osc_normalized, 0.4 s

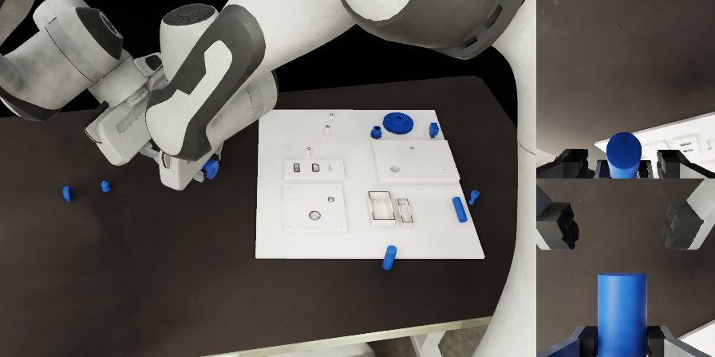R 503 47 98, 0 0 -100, 84 -54 0, 32. L 540 107 115, -34 -53 -77, 84 -54 0, 49. Camera -107 5 716, 68 -7 -73, -10 -99 0

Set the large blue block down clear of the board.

[0.000, 0.000, 0.000, 0.000, 0.000, 0.000, 0.44, -0.063, -0.101, -0.067, 0.017, -0.012, 0.001, -0.25]
